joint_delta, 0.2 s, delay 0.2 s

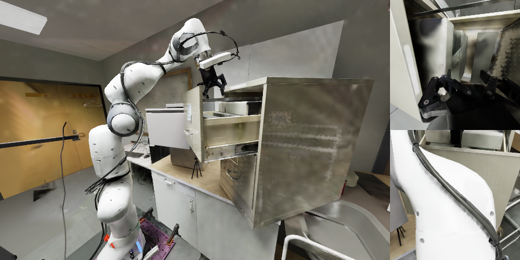R joints -33 0 0 -53 -4 72 -83, 418 -293 700, 25 -23 -94, -71 62 -34, 82. Camera -182 -539 686, 82 53 -23, 53 -84 -4

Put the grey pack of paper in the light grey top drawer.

R498520496496515431511501
